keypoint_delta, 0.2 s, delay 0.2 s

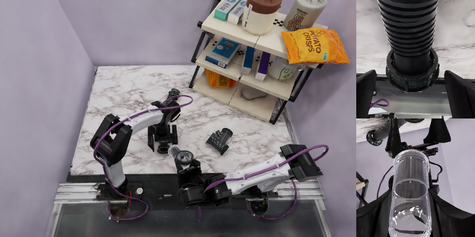R 12 773 245, -46 55 69, -88 -23 -41, 46. L -75 888 347, -2 99 -11, 100 3 8, 85. Camera 940, 0 87 50, 100 0 0

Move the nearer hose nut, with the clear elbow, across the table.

R501494491463474494544500530 L501519504509498502499502502
